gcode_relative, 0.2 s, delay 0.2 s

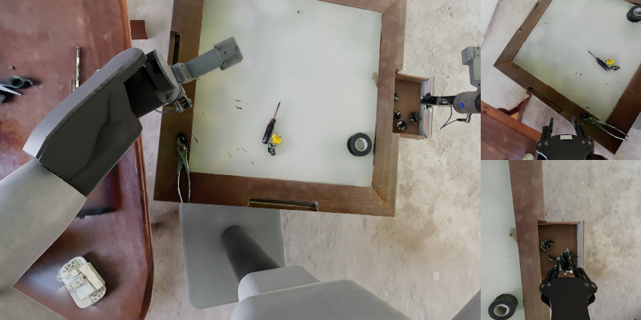R 464 -596 71, 21 -19 -96, -23 -96 14, 28. L 509 176 177, 23 -17 -96, -91 -40 -15, 48. Camera 311 172 849, 3 -18 -98, -10 -98 17

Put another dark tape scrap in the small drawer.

T1 G91 G1 X0.0 Y0.0 Z0.0 A0.0 B0.0 C0.0 S23.2
T2 G91 G1 X-27.4 Y-70.7 Z-33.1 A0.7 B2.5 C-10.5 S48.2
